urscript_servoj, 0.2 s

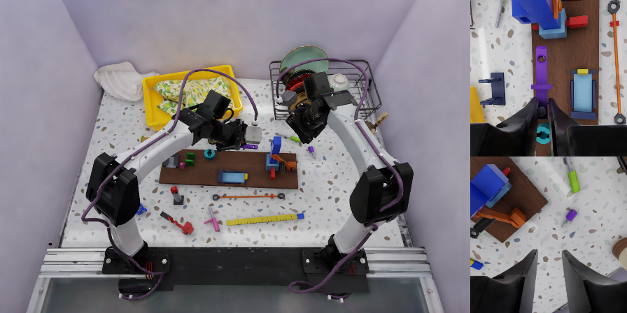R joints 13 98 89 -60 -5 -35, 361 -223 168, 34 17 -93, 73 -67 14, 28. L joints -37 103 86 -38 27 53, 331 -8 163, 14 -68 -72, -97 5 -24, 12. Camera -159 8 966, 49 -1 -87, 0 -100 1
servoj([0.2313, 1.7052, 1.5615, -1.0476, -0.0853, -0.6035]) # right
rq_move(173) # right
servoj([-0.6385, 1.7894, 1.5042, -0.6579, 0.4792, 0.9262]) # left
rq_move(220) # left

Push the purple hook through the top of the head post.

servoj([0.2203, 1.6864, 1.4107, -0.7857, 0.1163, -0.3984]) # right
rq_move(172) # right
servoj([-0.5979, 1.9161, 1.6753, -0.7791, 0.6999, 0.8063]) # left
rq_move(255) # left
